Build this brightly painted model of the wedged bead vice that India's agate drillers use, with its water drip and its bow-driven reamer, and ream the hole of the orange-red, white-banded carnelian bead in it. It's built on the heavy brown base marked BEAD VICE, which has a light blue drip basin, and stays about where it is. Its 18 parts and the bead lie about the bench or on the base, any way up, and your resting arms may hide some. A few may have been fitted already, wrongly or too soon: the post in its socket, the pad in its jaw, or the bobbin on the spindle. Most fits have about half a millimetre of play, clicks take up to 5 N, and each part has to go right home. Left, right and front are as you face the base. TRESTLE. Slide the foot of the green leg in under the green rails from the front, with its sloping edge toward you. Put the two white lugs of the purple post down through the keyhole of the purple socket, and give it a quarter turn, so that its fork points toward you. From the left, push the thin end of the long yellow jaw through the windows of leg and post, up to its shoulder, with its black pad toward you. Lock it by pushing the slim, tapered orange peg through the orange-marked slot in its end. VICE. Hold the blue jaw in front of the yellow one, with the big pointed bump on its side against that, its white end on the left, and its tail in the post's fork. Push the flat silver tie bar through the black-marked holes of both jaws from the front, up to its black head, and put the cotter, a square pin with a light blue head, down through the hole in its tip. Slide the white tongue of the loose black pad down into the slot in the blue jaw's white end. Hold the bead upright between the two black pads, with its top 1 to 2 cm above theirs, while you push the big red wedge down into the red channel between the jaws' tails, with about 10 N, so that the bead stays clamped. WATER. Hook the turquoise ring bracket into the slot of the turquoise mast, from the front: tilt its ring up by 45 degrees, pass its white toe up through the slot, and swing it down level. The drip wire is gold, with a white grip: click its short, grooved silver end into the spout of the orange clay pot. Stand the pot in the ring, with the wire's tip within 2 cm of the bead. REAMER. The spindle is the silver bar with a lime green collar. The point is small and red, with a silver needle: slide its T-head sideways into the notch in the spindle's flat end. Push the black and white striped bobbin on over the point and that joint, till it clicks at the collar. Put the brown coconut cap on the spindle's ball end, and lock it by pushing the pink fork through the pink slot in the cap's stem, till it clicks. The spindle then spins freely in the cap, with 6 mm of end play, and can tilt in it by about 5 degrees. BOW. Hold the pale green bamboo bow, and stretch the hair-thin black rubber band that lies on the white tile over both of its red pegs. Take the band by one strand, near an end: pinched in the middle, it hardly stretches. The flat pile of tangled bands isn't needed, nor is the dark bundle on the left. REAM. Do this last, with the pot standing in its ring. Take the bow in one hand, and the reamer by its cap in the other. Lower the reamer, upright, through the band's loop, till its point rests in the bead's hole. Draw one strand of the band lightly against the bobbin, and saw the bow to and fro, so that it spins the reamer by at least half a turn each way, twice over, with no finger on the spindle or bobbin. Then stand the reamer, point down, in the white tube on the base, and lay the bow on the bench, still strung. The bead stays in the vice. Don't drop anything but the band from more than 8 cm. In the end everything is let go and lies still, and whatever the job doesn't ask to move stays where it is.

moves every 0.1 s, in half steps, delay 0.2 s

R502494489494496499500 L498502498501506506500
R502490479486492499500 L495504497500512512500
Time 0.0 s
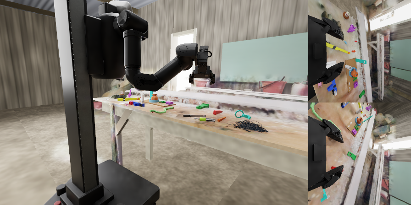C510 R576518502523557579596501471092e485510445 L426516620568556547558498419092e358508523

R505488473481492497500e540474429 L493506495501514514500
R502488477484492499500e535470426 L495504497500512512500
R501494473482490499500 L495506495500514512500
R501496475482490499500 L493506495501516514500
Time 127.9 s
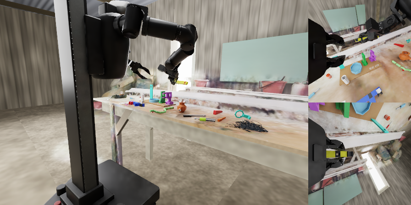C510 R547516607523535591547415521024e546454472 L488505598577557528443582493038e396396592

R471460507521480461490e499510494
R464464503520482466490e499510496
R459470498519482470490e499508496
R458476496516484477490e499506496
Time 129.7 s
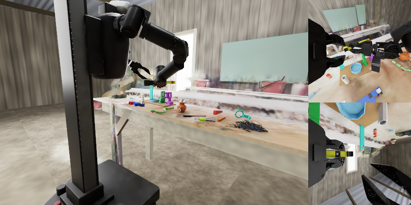C510 R507519614499502600499400502024e537472481 L488505598577557528443582493038e396396592

R496506501
R507498503
hold
hold
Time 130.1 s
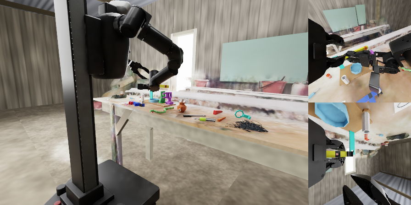C510 R497525615497502600502400502024e531479484 L488505598577557528443582493038e396396592

hold
hold
R491504508e492502514
R471512530504500499490e474506544
R447514555509500496490e449508577
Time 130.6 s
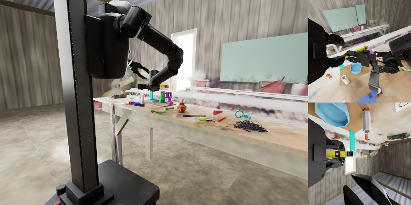C510 R497525615497502600502400502024e530479486 L488505598577557528443582493038e396396592

R433508565511500494490e434506592
R436498559511502492490e434500582
R456492539509502492490e453498554
R481496516e480498522
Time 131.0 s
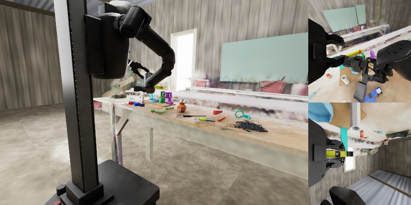C510 R487527625499495600500400495024e521480498 L488505598577557528443582493038e396396592

R501502504
R504502501
hold
hold
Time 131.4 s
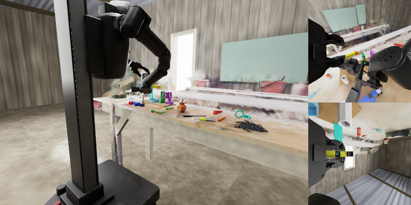C510 R483526629499492600497400492024e515481504 L488505598577557528443582493038e396396592

hold
R508536499494504503490e486510503
R522600496487514507490e456532506
R521616490483516505490e446538504
R508566488490508502490e469522500
R501516496
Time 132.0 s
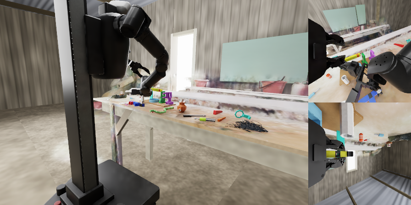C510 R486537629505498600499400498024e511483505 L488505598577557528443582493038e396396592

hold
hold
hold
hold
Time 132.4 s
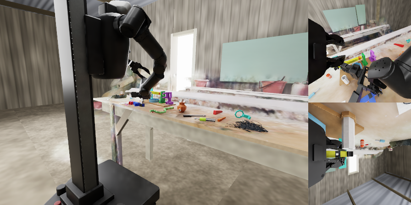C510 R487542628507500600500400500024e508485505 L488505598577557528443582493038e396396592

R502502498
R503502495498502500490
R505502493
R505500495498500502490
R509500494
R511498494e509508484
R509498494e507510482
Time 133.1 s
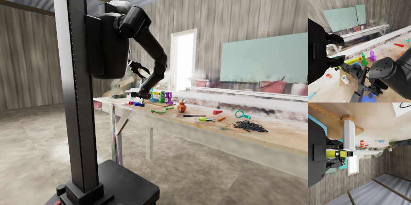C510 R487543627508501600501400501024e509486504 L488505598577557528443582493038e396396592

R507500495
R506500497
R507498497
R509498494
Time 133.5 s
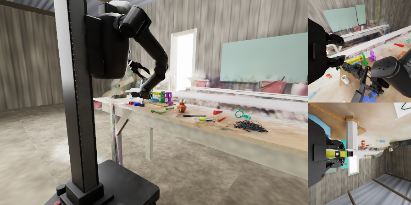C510 R488542626508501600501400501024e511487502 L488505598577557528443582493038e396396592

R506498497
R504498499
R504498499e500508492
R504498499e500508492
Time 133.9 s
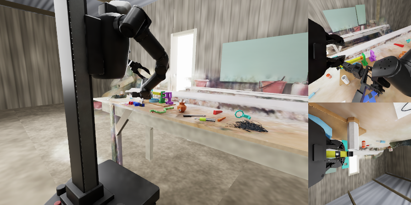C510 R489543625508501600501400501024e511487501 L488505598577557528443582493038e396396592

hold
hold
hold
hold
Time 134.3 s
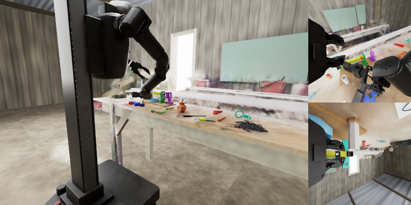C510 R489543625508501600501400501024e512487500 L488505598577557528443582493038e396396592

R509498492
R517500483
R517500485
R515500483
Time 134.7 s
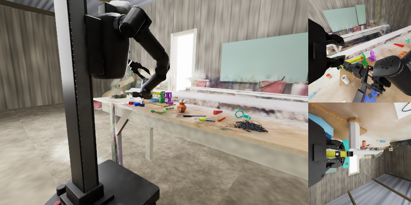C510 R490542624507501600501400501024e513487499 L488505598577557528443582493038e396396592

R515500481
R517500483
R515500485
R514500485
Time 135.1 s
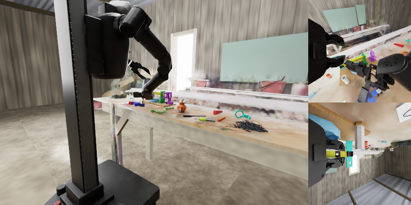C510 R493542620508501600501400501024e516487496 L488505598577557528443582493038e396396592

R514500485
R512500488e508506480
R510500490e507506482
R512500490
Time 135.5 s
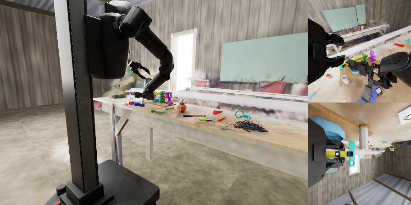C510 R495542617507501600501400501024e519486494 L488505598577557528443582493038e396396592

R510500490
R508500490
R507500493
R507500493
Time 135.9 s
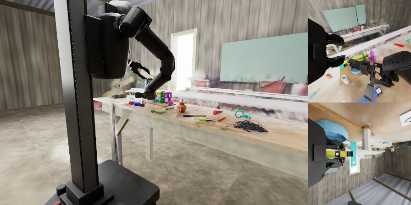C510 R497542615508501600501400501024e520487491 L488505598577557528443582493038e396396592

R505500495
R505500495
R505500493
R507500493
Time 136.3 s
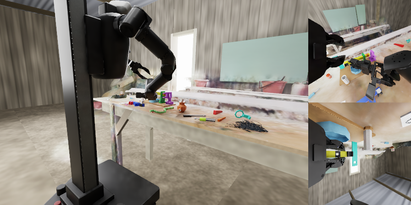C510 R498542614508501600501400501024e521486490 L488505598577557528443582493038e396396592

R507500493
R507500493
R505500493
R505500493
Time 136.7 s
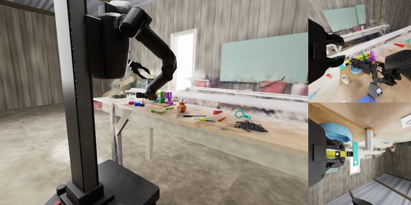C510 R500542613508501600501400501024e522486489 L488505598577557528443582493038e396396592

R507500493
R505500495
hold
hold
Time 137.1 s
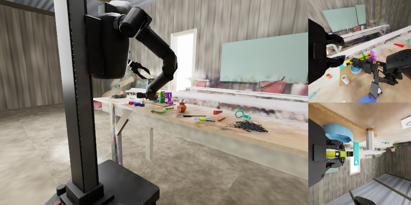C510 R501542611508501600501400501024e523486488 L488505598577557528443582493038e396396592

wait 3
R500500502
R504500497
R505500495
R507500495
R504500497
R505500495
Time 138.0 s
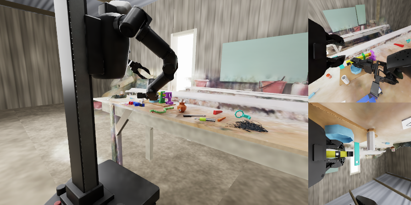C510 R501542611508501600501400501024e524486487 L488505598577557528443582493038e396396592

R507500493
R507500493
R504500497
hold
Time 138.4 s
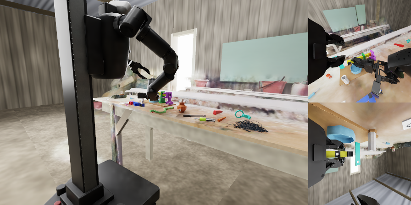C510 R502542610508501600501400501024e524485486 L488505598577557528443582493038e396396592

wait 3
R505500495
R508500490
R510500488
R508500488
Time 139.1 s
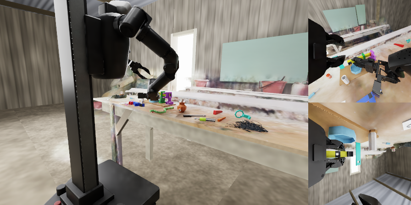C510 R503542609508501600501400501024e525485486 L488505598577557528443582493038e396396592

R508500490
R506500491
R507500493
R505500493
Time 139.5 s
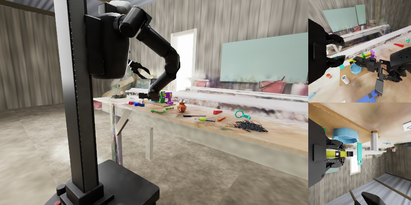C510 R505542607508501600501400501024e526484484 L488505598577557528443582493038e396396592

R505500493
R505500493
R505500495
R505500495
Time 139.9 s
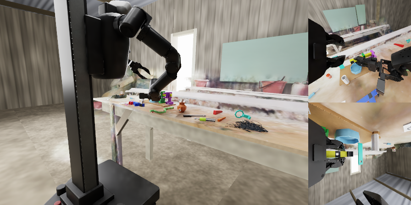C510 R506542605508501600501400501024e527484483 L488505598577557528443582493038e396396592

R505500493
R505500493
R505500493
R505500495
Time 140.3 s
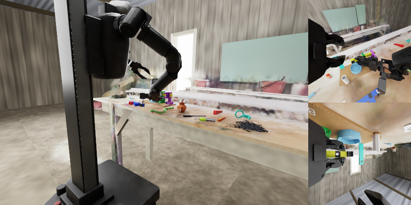C510 R507542604508501600501400501024e528484482 L488505598577557528443582493038e396396592

R507500495
R505500495
R503500495
hold
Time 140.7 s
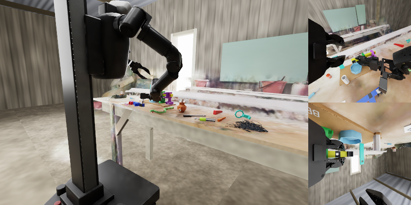C510 R508542603508501600501400501024e529483481 L488505598577557528443582493038e396396592

hold
hold
R502500500500502498517
R502500500500502500517
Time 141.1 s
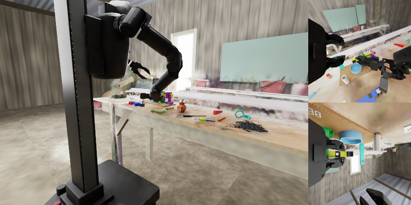C510 R508542603508501600501400501024e529483480 L488505598577557528443582493038e396396592

R498502500500500500514
R498502500500500500506
hold
hold
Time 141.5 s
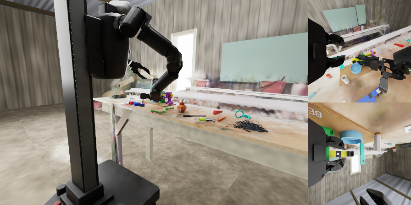C510 R509542603508501600501400501039e529483480 L488505598577557528443582493038e396396592

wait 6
R492498491
R486498480
R481500475
R481502473
